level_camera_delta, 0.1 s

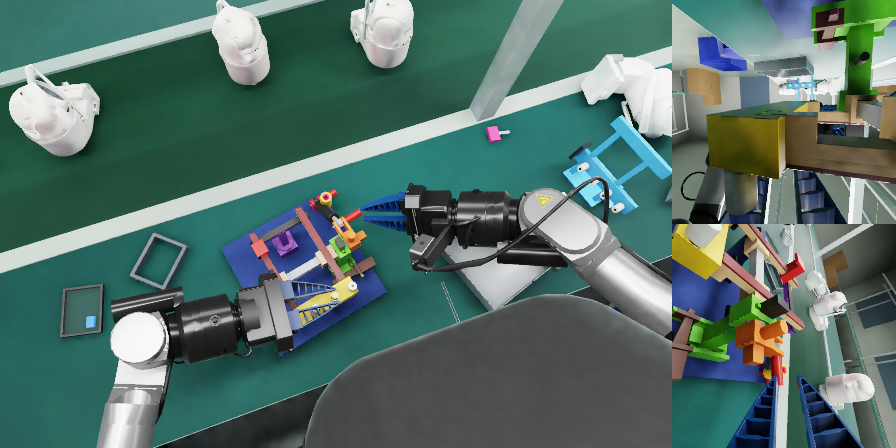R 58 744 283, -91 38 17, -28 -85 45, 19. L -9 719 131, 92 28 26, -28 1 96, 18. Camera 878, 0 94 33, 100 0 0

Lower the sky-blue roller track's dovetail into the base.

R500500500500500500499 L500500500500500500507
